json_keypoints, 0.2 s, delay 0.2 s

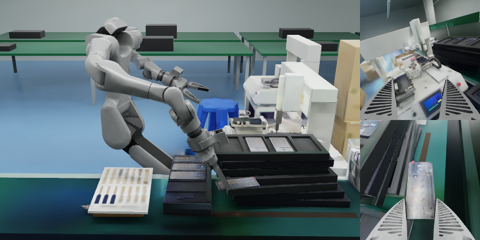R 653 -395 168, 43 22 -87, 49 -87 3, 71. L 367 255 307, 94 -1 -35, -11 -96 -27, 119. Camera 948 -1736 922, -32 88 -34, 94 34 0
{"right": {"points": [601.4, -421.6, 273.2, 631.0, -355.6, 167.1, 676.0, -435.0, 169.5]}, "left": {"points": [254.1, 256.4, 348.5, 359.1, 188.9, 288.2, 374.2, 321.9, 325.4]}}

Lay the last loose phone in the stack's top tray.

{"right": {"points": [603.6, -427.7, 388.0, 626.8, -360.0, 283.7, 683.6, -415.3, 290.9]}}
